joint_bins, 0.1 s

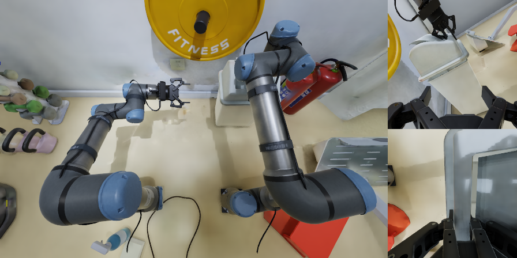R joints -79 -95 -71 -109 89 -80, 513 -351 412, -9 -4 -100, 100 1 -9, 22. L joints -84 -95 -110 -62 11 118, 532 -32 381, 12 -97 -20, -86 0 -52, 88. Camera 72 -47 1022, 37 -1 -93, 1 -100 1

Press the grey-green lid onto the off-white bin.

128 128 126 130 128 128 0 128 128 128 128 128 128 255
